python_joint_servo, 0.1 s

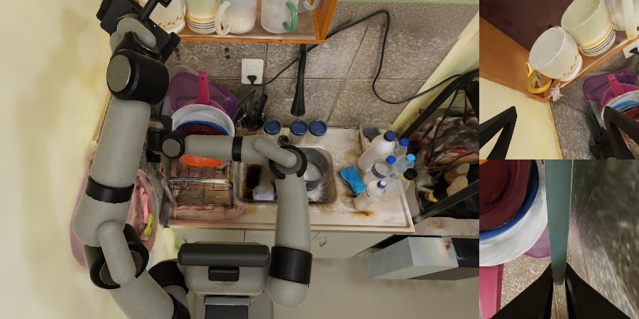R joints -99 2 -67 -95 -41 5 -78, 443 241 439, 76 10 -64, -2 99 14, 11. L joints -154 29 -92 -48 70 62 -44, 403 168 822, 89 7 -45, -25 -76 -60, 89. Camera -105 -28 1190, 48 1 -88, 3 -100 1
right.servo_j([-1.731, 0.040, -1.165, -1.657, -0.715, 0.079, -1.365])
right.gripper.move(0.011)
left.servo_j([-2.692, 0.508, -1.600, -0.831, 1.229, 1.086, -0.761])
left.gripper.move(0.089)

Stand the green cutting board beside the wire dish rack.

right.servo_j([-1.730, 0.040, -1.166, -1.660, -0.716, 0.082, -1.366])
right.gripper.move(0.029)
